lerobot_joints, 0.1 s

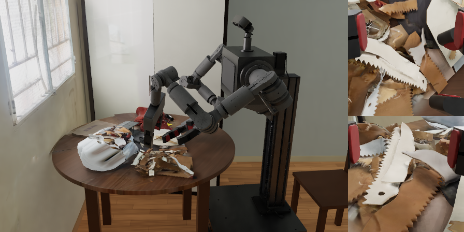R joints -55 68 -36 -104 -71 74 123, 384 -41 70, 74 67 -12, 64 -74 -21, 106. L joints -143 -91 131 -82 -57 92 -32, 495 26 127, 2 -57 -82, -46 -73 50, 106. Camera 561 1777 880, -10 -93 -34, -99 10 0
{"right_j1.pos": -55.0, "right_j2.pos": 68.4, "right_j3.pos": -36.2, "right_j4.pos": -104.5, "right_j5.pos": -70.8, "right_j6.pos": 74.2, "right_j7.pos": 122.9, "right_grip.pos": 100, "left_j1.pos": -142.7, "left_j2.pos": -91.5, "left_j3.pos": 131.3, "left_j4.pos": -82.0, "left_j5.pos": -57.2, "left_j6.pos": 92.2, "left_j7.pos": -31.9, "left_grip.pos": 100}

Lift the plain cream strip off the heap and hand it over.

{"right_j1.pos": -55.6, "right_j2.pos": 68.4, "right_j3.pos": -35.6, "right_j4.pos": -104.0, "right_j5.pos": -71.5, "right_j6.pos": 73.8, "right_j7.pos": 123.1, "right_grip.pos": 100, "left_j1.pos": -142.7, "left_j2.pos": -91.5, "left_j3.pos": 131.3, "left_j4.pos": -82.0, "left_j5.pos": -57.2, "left_j6.pos": 92.2, "left_j7.pos": -31.9, "left_grip.pos": 100}
